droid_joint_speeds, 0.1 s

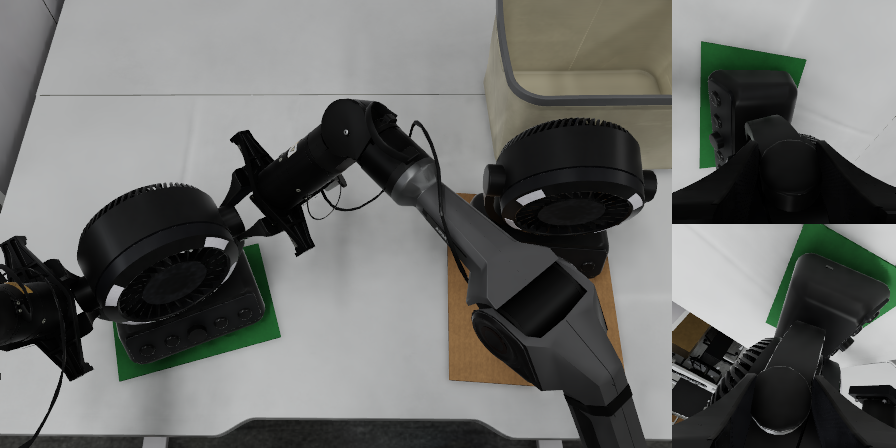R joints 39 135 -128 39 69 81, 348 143 186, -12 68 -73, -79 -50 -34, 39. L joints 13 59 -41 -10 53 -104, 231 326 192, 42 -4 -91, 80 49 35, 39. Camera 0 3 854, 45 2 -89, 2 -100 -2

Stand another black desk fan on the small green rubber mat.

[0.00, 0.00, 0.08, 0.02, -0.05, -0.05, 0.80, 0.01, 0.01, 0.05, -0.01, -0.06, 0.02, 0.80]
